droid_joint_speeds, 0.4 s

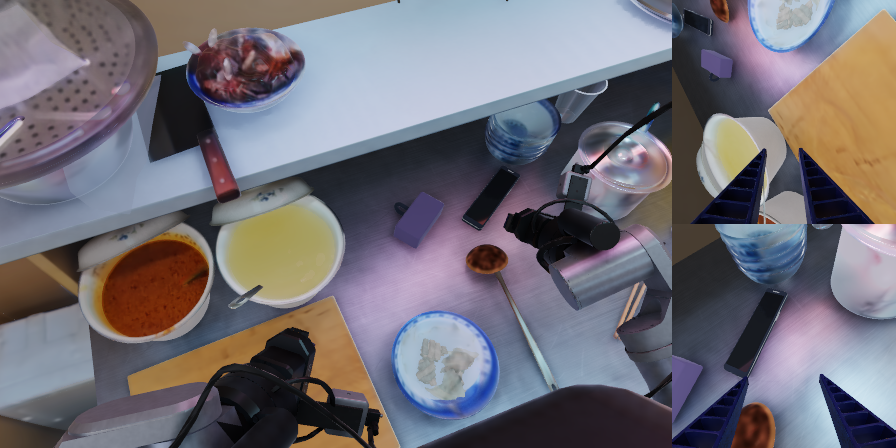R joints -5 -37 -10 -115 -16 72 -45, 426 -462 90, 64 -33 -69, -56 -82 -13, 73. L joints -70 62 -64 -144 50 67 114, 310 14 186, 34 -47 -81, -67 48 -57, 34. Camera 147 35 817, 48 -18 -86, -35 -94 0

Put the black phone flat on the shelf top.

[-0.75, 0.18, 0.34, 0.77, 0.62, 0.24, 0.24, 0.29, 0.00, 0.00, 0.00, 0.00, 0.00, 0.00, 0.00, 0.66]
